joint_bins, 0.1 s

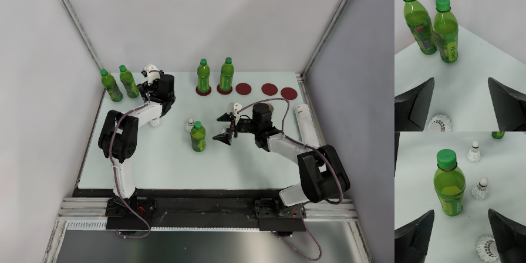R joints 20 83 38 25 -56 -18, 295 -56 164, 22 96 -19, 98 -22 4, 86. L joints -20 114 77 15 -60 -22, 521 259 170, 74 64 -19, 66 -75 5, 85. Camera -178 4 939, 51 3 -86, 1 -100 -2

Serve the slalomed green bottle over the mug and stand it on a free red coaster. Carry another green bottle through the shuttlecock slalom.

128 128 128 128 128 128 254 131 139 148 113 123 121 254
